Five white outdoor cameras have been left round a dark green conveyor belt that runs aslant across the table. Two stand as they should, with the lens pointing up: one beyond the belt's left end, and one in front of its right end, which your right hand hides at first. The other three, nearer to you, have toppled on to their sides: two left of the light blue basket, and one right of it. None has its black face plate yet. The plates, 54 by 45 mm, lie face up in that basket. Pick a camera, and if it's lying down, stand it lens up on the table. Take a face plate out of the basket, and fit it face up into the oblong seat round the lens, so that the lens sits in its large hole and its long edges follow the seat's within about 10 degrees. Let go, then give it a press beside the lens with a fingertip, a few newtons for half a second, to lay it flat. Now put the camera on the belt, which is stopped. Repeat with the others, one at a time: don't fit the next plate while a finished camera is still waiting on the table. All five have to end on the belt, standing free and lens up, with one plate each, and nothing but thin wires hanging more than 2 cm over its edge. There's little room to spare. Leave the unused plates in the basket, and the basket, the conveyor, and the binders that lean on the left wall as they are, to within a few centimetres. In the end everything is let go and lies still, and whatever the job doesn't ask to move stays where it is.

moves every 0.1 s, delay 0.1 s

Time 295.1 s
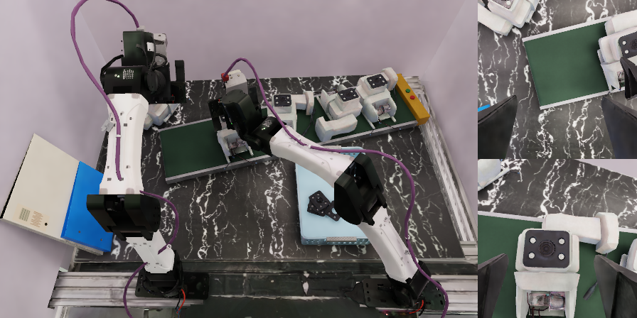C558 R483697415470537588595498533089 L443667402501573569600500499084

R531479474497505501500 L518506493501510499480
R537487473496506499500 L524504491502513499485
R541485475496507500500 L529502489504516498500
R544480478497507501500 L532501488505518498500
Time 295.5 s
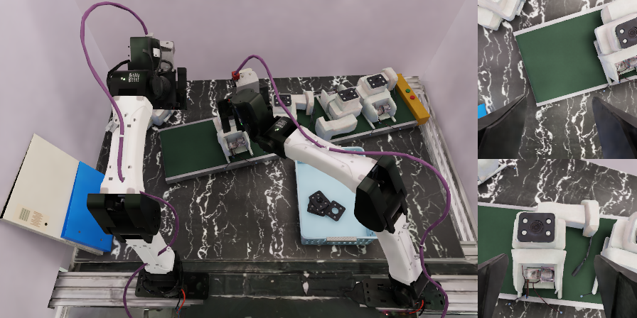C558 R491691408472539588595498531089 L446672400505575566600499493065

R548480480497508502500 L535504487505520498500
R536486485497507502500 L527500491505516498500
R540492491497508501500 L528501492505516498500
R545497493496509501500 L528502492504517498500
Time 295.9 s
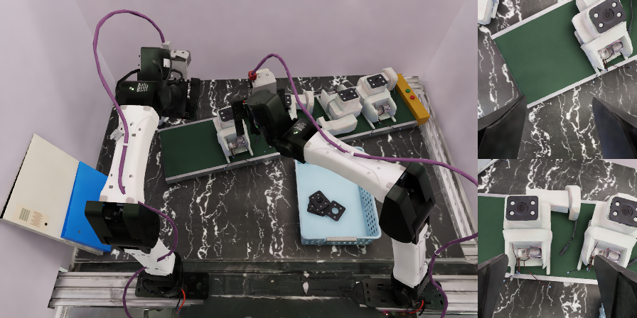C558 R500686401474541588596499529089 L454675396515575565598498480065

R553503490494509499500 L533506489504519498500
R544500492495508500500 L528503490503517498500
R542494493496508502500 L529504489504517498500
R542496492496508502500 L529503489504517498500
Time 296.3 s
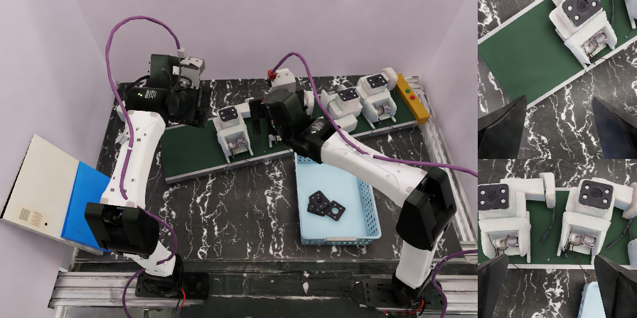C558 R513685399481544588598500522089 L462678394525574562594497466065

R549502489494508501500 L534507486504520497500
R541503491495507500500 L529503489504517497500
R541502491495506501500 L529503490504517497500
R540502490495506501500 L530503490504517497500
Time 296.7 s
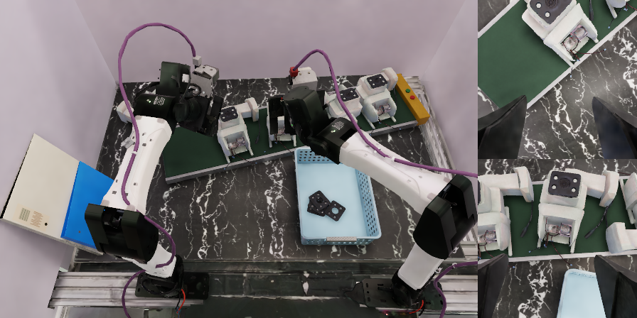C558 R525684397487547588599500515089 L469682391534574558588496453065

R546506488493506501500 L534506486504520497500
R538504491494506501500 L528504488503517497500
R539503490494506501500 L528504488503517497500
R539504489494505501500 L529503488504518497500
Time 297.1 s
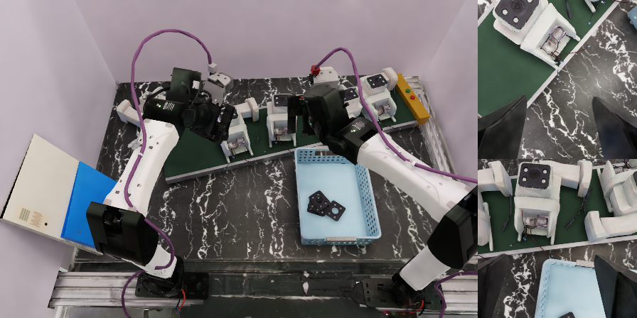C558 R537683395492549587600501509089 L477685388543573553581496441065

R545508486492506500500 L534507485503520497500
R538507489493505501500 L529506486502517497500
R537505488494505501500 L528504487503517496500
R537506487493504501500 L529506487503518496500
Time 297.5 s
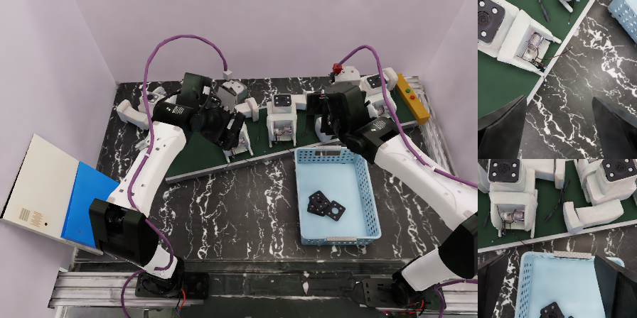C558 R549682393497552585600502503089 L484688385550573546571495430065

R544508485492505500500 L533509485502520496500
R537506488493505500500 L529507486502517497500
R536506487493504500500 L529507487502517497500
R536508485493503499500 L530511487501518497500
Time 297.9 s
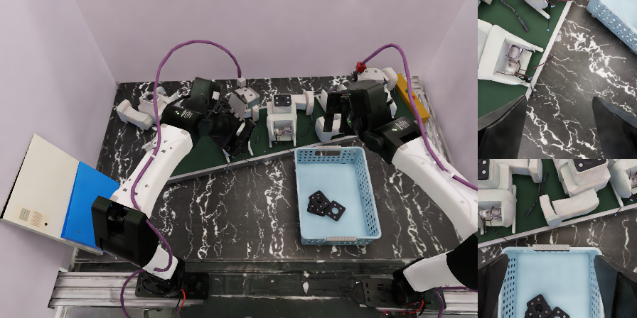C558 R561681391501555583600503496089 L492690381558571540561495421065

R543509484492504499500 L534515485500520497500
R536508486493504499500 L528515487499517497500
R535505486493503499500 L529517487499517498500
R535506485492502500500 L529517486499518498500
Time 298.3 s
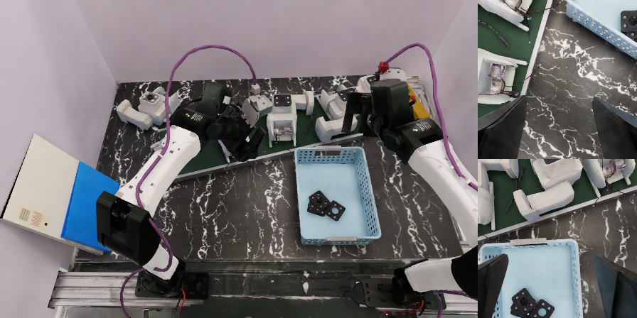C558 R572681388506558581599503490089 L499692378564570532549496413065

R542507483491503500500 L534517484499520497500
R535506485493503500500 L528516486499517497500
R532505484493502500500 L528516486498517497500
R532505484493502500500 L528516485499518497500
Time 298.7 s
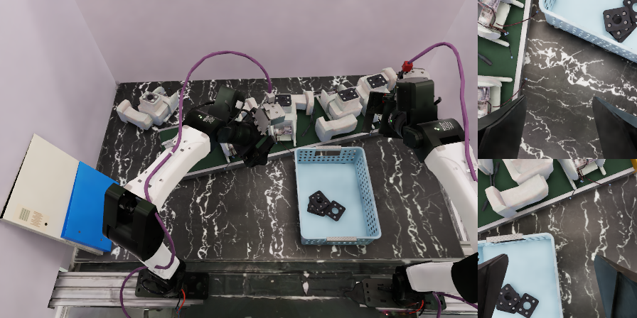C558 R585681385511561578599502484089 L507696375568570523537496407065

R539505483492503500500 L534517483499521497500
R534504486493503500500 L529514485499518497500
R531501485494502500500 L529512485499518497500
R530497485494501501500 L530510486499518496500
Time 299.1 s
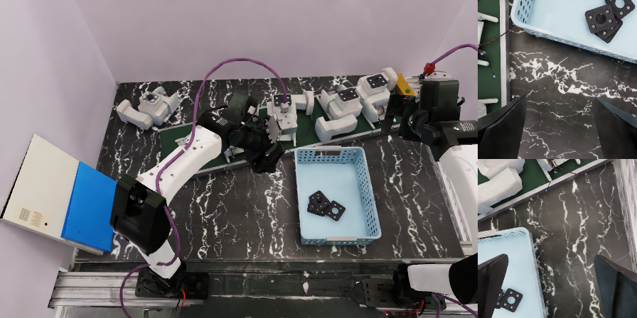C558 R596682381516566574598501478089 L514701371570570513523495403065

R538494484495502501500 L535510484500521496500
R530492488497502501500 L530506487500517496500
R526493488497501500500 L533505486501520495500
R523494488496500501500 L536505484501522494500
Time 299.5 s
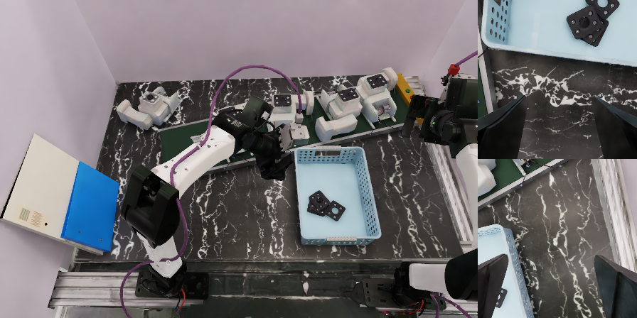C558 R608681377520569570596500473089 L521706368571570501509493401065

R521493490497500501500 L535504486500521494500
R522493492 L539509480499523495500
R515497494497499501500 L539511478498524496500
R508500496497498501500 L533508480498521496500
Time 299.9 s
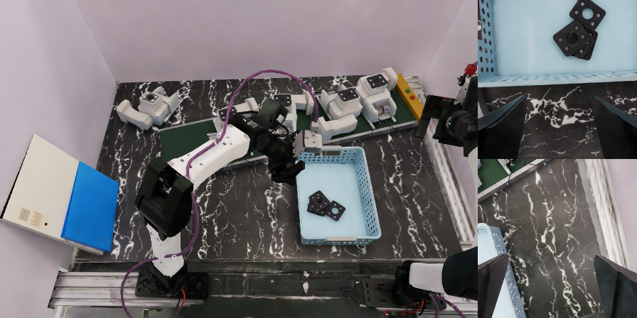C558 R615679375522570568596499471089 L530709365572569490491495400065

R505500498497499501500 L535510476498523496500
R501501500498499502500 L534513474497524497500
R500502501498499502500 L530509478497522497500
R500501502 L532512475496523497500
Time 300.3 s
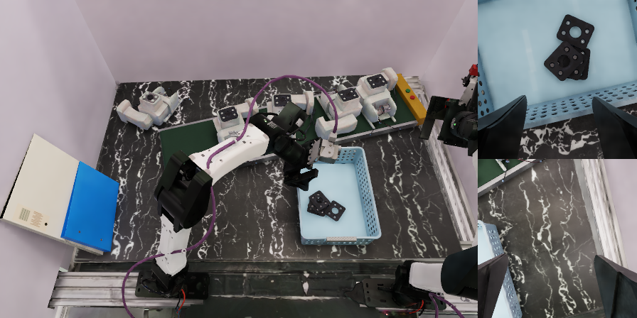C558 R617679373522571568596498471089 L541713362570568478473497404065

R501501502 L530513473495524498500
R501501502 L526510475495521497500
L524512474495520498500
L516513474494517499500
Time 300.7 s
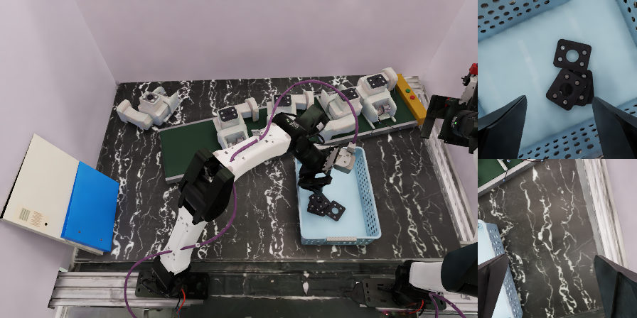C558 R617679374520571567596499472089 L551718358565568466455499411065

L515511478494516499500
L512509480494513498500
L508508481494511499500
L505507481493509499500
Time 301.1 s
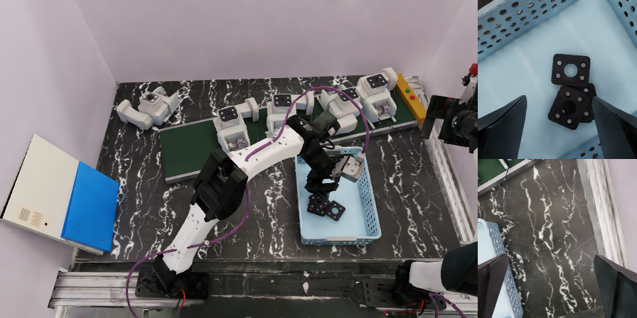C558 R617679374520572567596500472089 L556722355561568459445499417065

L505505483494508499500
L506505484494508499500
L504505484494507499500
L503506485493506499500
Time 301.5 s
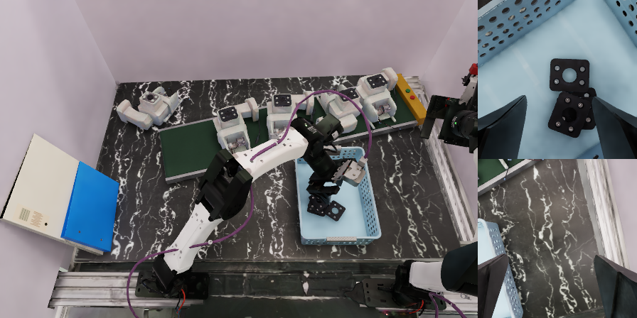C558 R617679374520572567596500472089 L558725354559568456441499419065

L501507485493505499500
L500505486493504499500
L500503487493504499500
L500503487493504500500
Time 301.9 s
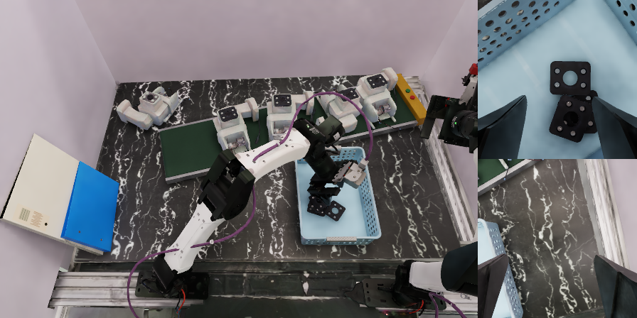C558 R617679374520572567596500472089 L559726354558567455439499420065

L500503487493503500500
L500502487493503500500
L500500487493503499500
L500500488494503499500
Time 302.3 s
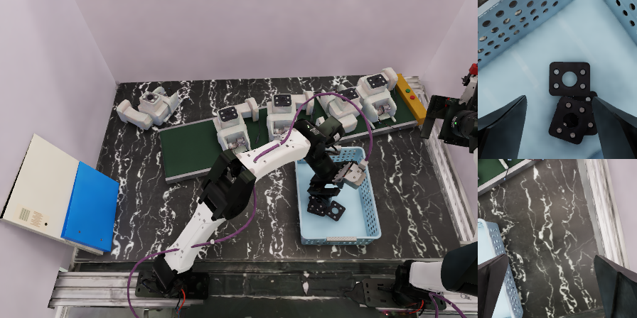C558 R617679374520572567596500472089 L559726353558567453439498421065

L500500491496502500500
L500500494
L500499498
hold
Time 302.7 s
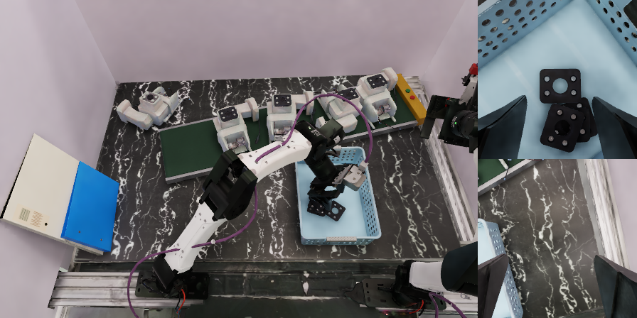C558 R617679374520572567596500472089 L559727350557564449437495423065

L500498502
L500499502
L500500502
L499500502
L500500502
hold
L499500502
L499500502
L502505499
L504510496502499499500
L506517494503498499500
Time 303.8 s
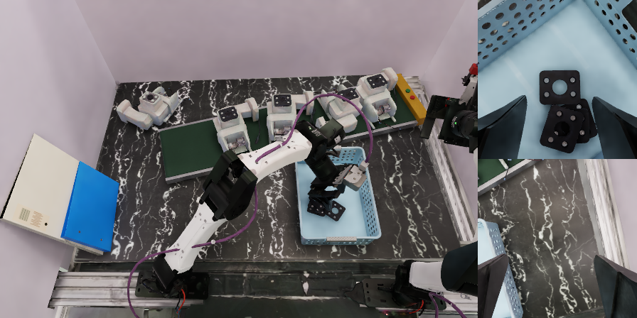C558 R617679374520572567596500472089 L559727350558564449437495423065

L505522492503498500500
L507515494504497499500
L509505499506497497500
L506502503505496498500
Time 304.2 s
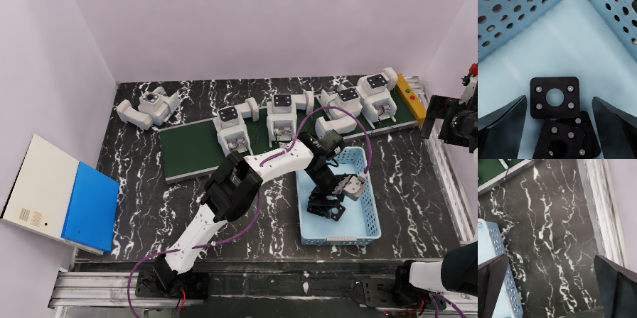C558 R617679374520572567596500472089 L560735347557564448436494423065

L504499504505497498500
L502497505504497499500
L501499503504497499500
L499499502503497500500
